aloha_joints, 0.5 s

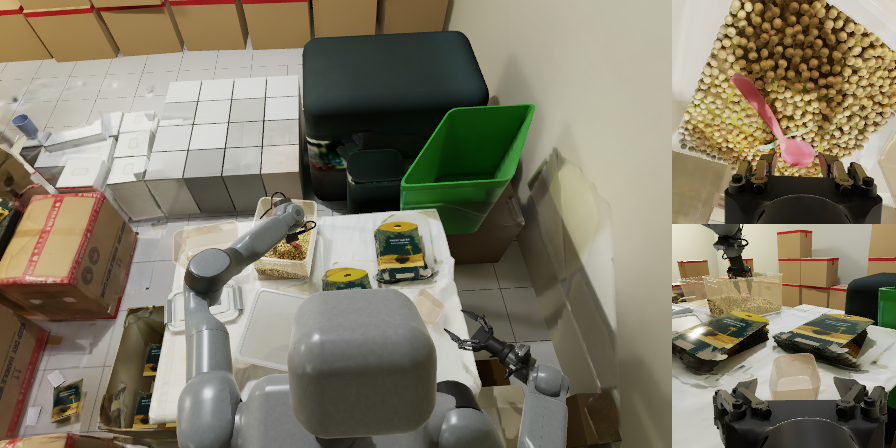R joints 83 -59 -117 83 28 14 -69, 337 -385 91, 71 64 -30, 67 -74 0, 88. L joints -17 -76 81 -46 34 -19 54, 709 192 74, 35 23 -91, -40 91 8, 49. Camera -81 -16 1346, 54 -1 -84, -5 -100 -2
[-0.298, -1.320, 1.411, -0.796, 0.601, -0.326, 0.947, 0.55, 1.452, -1.029, -2.035, 1.443, 0.482, 0.252, -1.211, 0.99]

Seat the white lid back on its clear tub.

[-0.329, -1.295, 1.402, -0.858, 0.586, -0.315, 0.985, 0.56, 1.452, -1.029, -2.035, 1.443, 0.482, 0.252, -1.211, 0.99]
